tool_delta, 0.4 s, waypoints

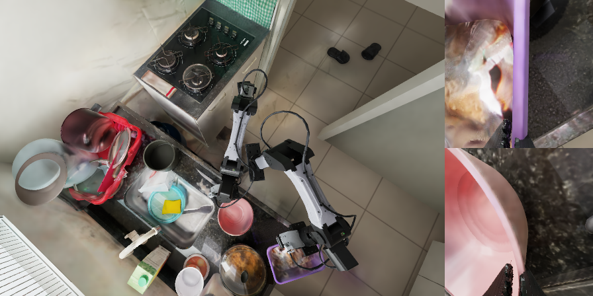R 30 826 -71, 12 83 -55, -15 56 81, 7. L 252 709 -229, -31 83 -46, -26 39 88, 6. Camera 901, -2 98 22, 100 2 0

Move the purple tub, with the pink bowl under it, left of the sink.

R500502502500500500493 L500500500500500500494
